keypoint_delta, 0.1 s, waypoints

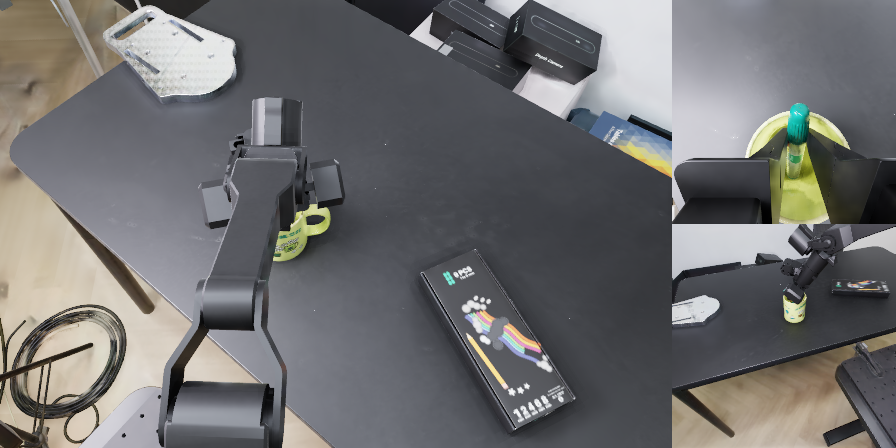R -94 679 450, -14 85 51, 97 2 23, 14. Camera 774, 0 86 51, 100 0 0

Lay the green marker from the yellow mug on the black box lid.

R492437511513493517486491511
